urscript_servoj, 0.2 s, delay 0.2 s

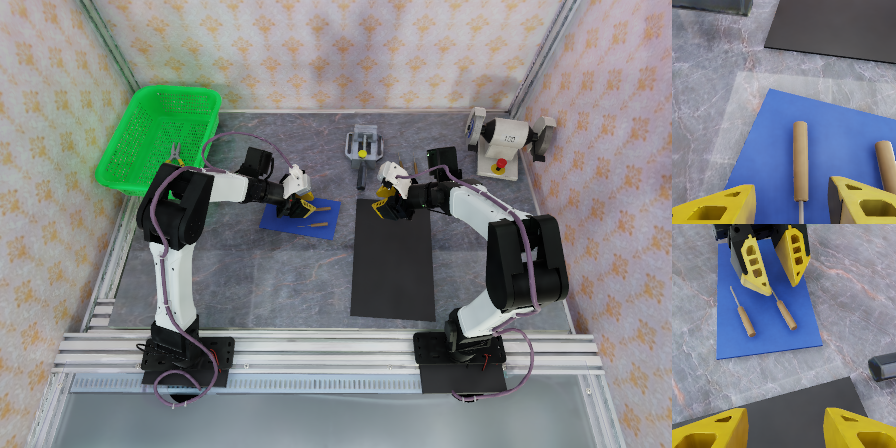R joints 8 87 49 -17 -47 -47, 328 -138 132, 29 78 -56, 94 -35 0, 31. L joints -16 122 69 -3 51 50, 385 34 36, 7 -84 -54, -100 -9 1, 30. Camera -187 -30 928, 49 0 -87, -2 -100 -1
servoj([0.1353, 1.5266, 0.8598, -0.2929, -0.8233, -0.8227]) # right
rq_move(170) # right
servoj([-0.2770, 2.1348, 1.1984, -0.0532, 0.8829, 0.8673]) # left
rq_move(173) # left

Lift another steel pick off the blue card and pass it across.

servoj([0.1317, 1.5233, 0.8697, -0.3441, -0.8699, -0.8396]) # right
rq_move(169) # right
rq_move(172) # left
